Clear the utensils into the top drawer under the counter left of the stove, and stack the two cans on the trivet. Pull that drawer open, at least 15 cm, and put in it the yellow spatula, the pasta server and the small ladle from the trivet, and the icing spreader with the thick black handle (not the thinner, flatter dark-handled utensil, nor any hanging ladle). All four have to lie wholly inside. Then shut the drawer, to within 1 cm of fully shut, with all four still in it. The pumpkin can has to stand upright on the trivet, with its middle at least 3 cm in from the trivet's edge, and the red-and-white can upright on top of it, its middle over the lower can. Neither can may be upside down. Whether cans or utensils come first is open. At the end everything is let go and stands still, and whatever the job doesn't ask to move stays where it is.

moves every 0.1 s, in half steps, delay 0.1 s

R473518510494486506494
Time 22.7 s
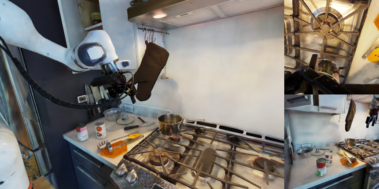C514 R479556413526596511416517551088e378471323

R447536520490474513494
R408562535484456521500
R380580544477444528500
R365590547475436532494
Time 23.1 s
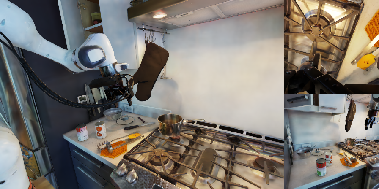C514 R471561417520598509409515539082e380470324

R359594548474432533494
R362594548473430535490
R363594546473430535494
R366592548473430535489
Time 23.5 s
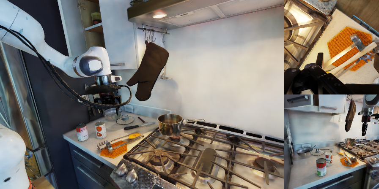C514 R450575424503600500400503505072e386469330

R368588553473430535493
R370586554471430534489
R370586557471430534494
R369590559480438511490
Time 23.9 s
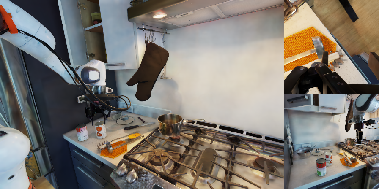C514 R429589430490598484405486471058e391470342

R370592562490446490494
R366594561504454465489
R368594558514458448494
R365596550520460440490
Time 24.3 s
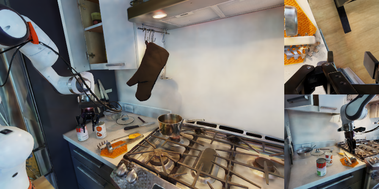C514 R407605441505597478417491444044e391472358

R366598545522462437494
R371604548524464438488
R374610555525466440494
R379616567535472446494
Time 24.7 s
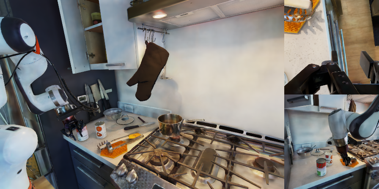C514 R388617445537592491431521430035e386476367

R385620577546480452500
R395622583556486458500
R402622587564490461500
R409622591568490463500
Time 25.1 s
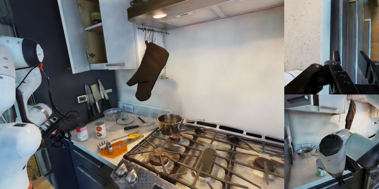C514 R370634453557580517449551431032e375487384

R411622594571490465500
R426606584562492469500
R439588574552494474500
R467554557535498483500
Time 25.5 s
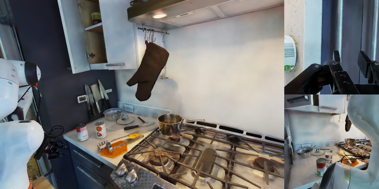C514 R356651462567561542463577448032e359505396

R486524545522498490500
R502500536513500494500
R507488527509500496500
R509484521506500497500
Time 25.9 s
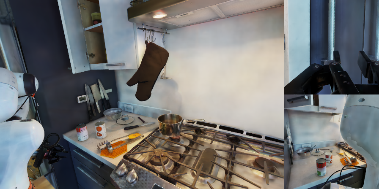C514 R352658466569554548466583455032e351516399

R505488515506498497500
R505490507
R502494504
hold
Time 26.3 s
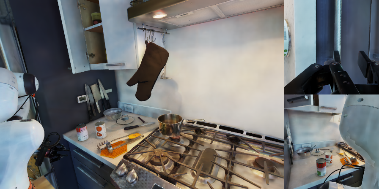C514 R353656469570552550467584457032e351516399

hold
hold
hold
hold
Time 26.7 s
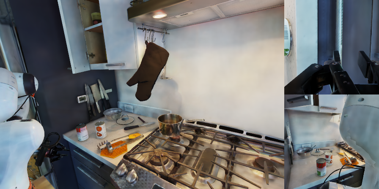C514 R353656469570551550468585458032e351516399

R504500498
R504500498
R502500497
hold
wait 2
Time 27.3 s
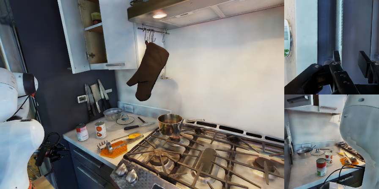C514 R353656469570551550468585458032e351516399

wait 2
R513508510
R526518519497500501500
R543530529
R553542537
R553552540495502504500
R548556541497502505500
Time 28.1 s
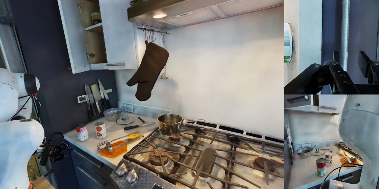C514 R360657471571550551470586458032e352518400

R534550538497502505500
R521544533
R507532525
R500522521
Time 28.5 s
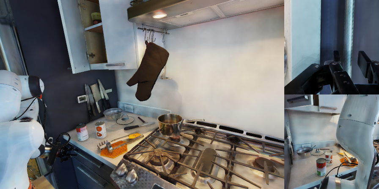C514 R366662475571550550470585458032e354521403

R496518516
R495516513
R496516511497500505469
R496518511497500505469
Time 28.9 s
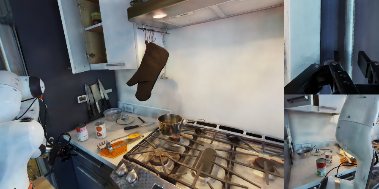C514 R366662476571550550469585458030e354522404

R498516511498500503473
R499512509499500502483
R499514506496500502487
R499514506496500502487
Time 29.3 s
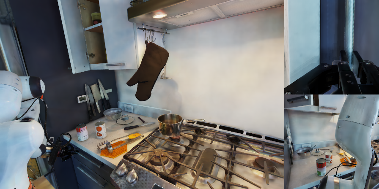C514 R366662477570551550468585458013e355521404

R499514506496500502487
R499514506
R499514506
R499514506
R499514506
R492514498
R485512489
R470512469487500511490
R455512449475500520490
R438514427460500530490
R421514404447500541490
R410516388440500549490
R401516379438498552490
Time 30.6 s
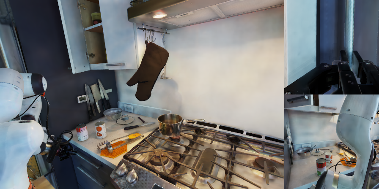C514 R363662473566562542461576448013e359517404

R397516374442498550490
R398518372445498547490
R394518368458498538490
R392518362468498528490
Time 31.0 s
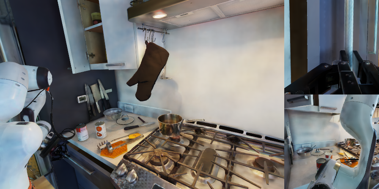C514 R354662462552582524448553433013e367510403

R386518356476498521490
R383516350478498518490
R381516346481498517490
R379516345484500516490
